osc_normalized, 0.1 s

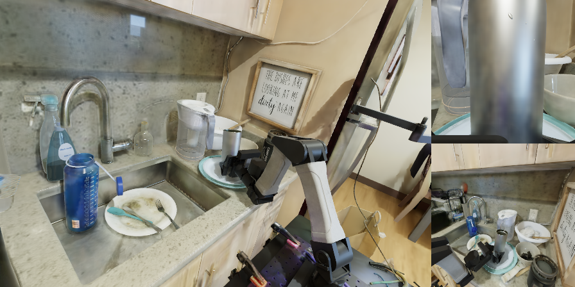R 509 -187 45, 93 -34 11, -34 -94 1, 70. Camera 25 521 502, 58 -71 -40, -71 -68 17

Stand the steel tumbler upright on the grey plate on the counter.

[0.000, 0.000, 0.000, 0.000, 0.000, 0.000, -0.85]
